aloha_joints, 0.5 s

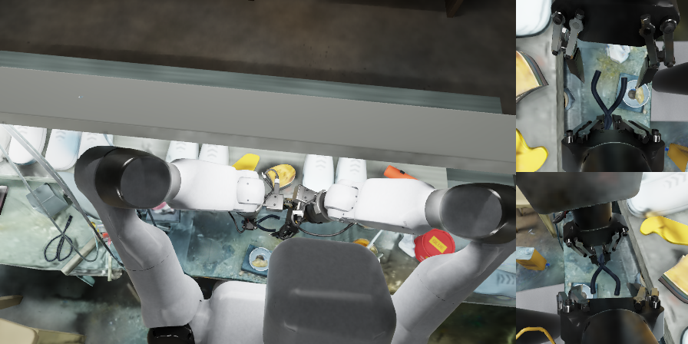R joints -97 -72 54 128 107 -2 -16, 306 23 241, 1 52 -85, 99 -12 -7, 76. L joints 96 75 -59 -127 -98 27 17, 308 81 208, 2 -8 -100, -100 -2 -2, 12. Camera -17 56 1360, 39 2 -92, 10 -99 2
[1.675, 1.308, -1.037, -2.220, -1.711, 0.476, 0.288, 0.14, -1.696, -1.253, 0.944, 2.230, 1.862, -0.031, -0.283, 0.87]

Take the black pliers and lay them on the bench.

[1.675, 1.308, -1.037, -2.220, -1.711, 0.476, 0.288, 0.00, -1.744, -1.242, 0.975, 2.223, 1.850, -0.052, -0.247, 0.87]
